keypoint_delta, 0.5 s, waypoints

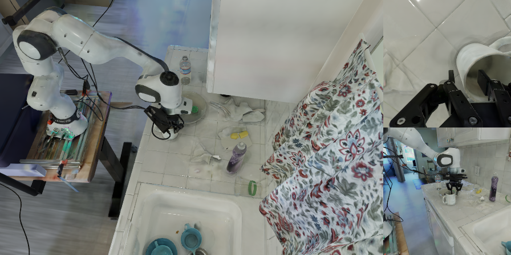R -89 1013 637, -1 100 1, -64 -1 76, 41. Camera 1308, 0 84 53, 100 0 0

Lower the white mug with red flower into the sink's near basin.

R502505499479499530531501468
